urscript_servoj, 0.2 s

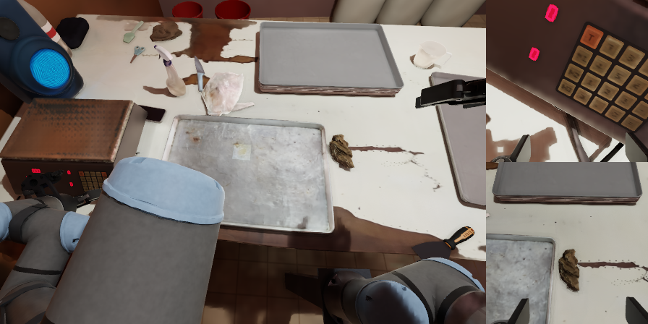R joints -73 -53 -111 -78 81 15, 374 -373 445, 50 -1 -87, -1 -100 1, 88. L joints -8 -62 -156 -40 68 51, 270 523 88, 40 12 -91, 46 -89 8, 88. Camera 83 4 773, 44 1 -90, 1 -100 -1
servoj([-1.2727, -0.9293, -1.9348, -1.3536, 1.4129, 0.2633]) # right
rq_move(0) # right
servoj([-0.1433, -1.0856, -2.7304, -0.7015, 1.1811, 0.8871]) # left
rq_move(0) # left

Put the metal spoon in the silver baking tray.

servoj([-0.0774, -1.1043, -2.8111, -0.6234, 1.1762, 0.9015]) # left
